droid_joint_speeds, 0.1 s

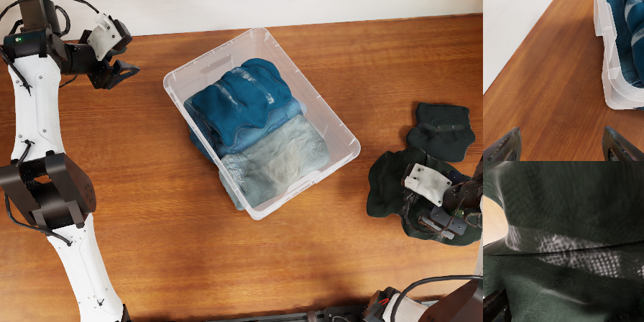R joints -37 79 57 -65 -6 -91, 203 -374 120, 11 5 -99, 81 -58 6, 72. L joints 8 140 140 -65 45 63, 564 221 176, 39 -65 -65, -88 -46 -7, 56. Camera 39 20 903, 35 -3 -94, -8 -100 0

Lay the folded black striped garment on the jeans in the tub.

[0.01, -0.10, 0.35, -0.37, 0.00, 0.01, 0.67, 0.00, 0.00, 0.00, 0.00, 0.00, 0.00, 0.42]
